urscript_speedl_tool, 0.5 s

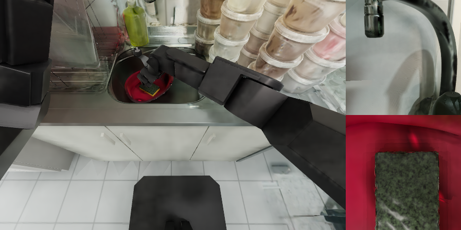R -109 444 444, -38 89 27, 58 0 81, 78. L -179 -36 450, 15 -21 97, 99 0 -15, 69. Base. Camera 398, 0 87 49, 100 0 0

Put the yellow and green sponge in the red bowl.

speedl(in_tool([-0.034, 0.009, -0.225, -0.04, 0.25, 0.06]), a=5) # right
rq_move(50) # right
speedl(in_tool([0.000, 0.000, 0.000, 0.00, 0.00, 0.00]), a=5) # left
rq_move(76) # left
set_base([0.000, 0.000, 0.002])
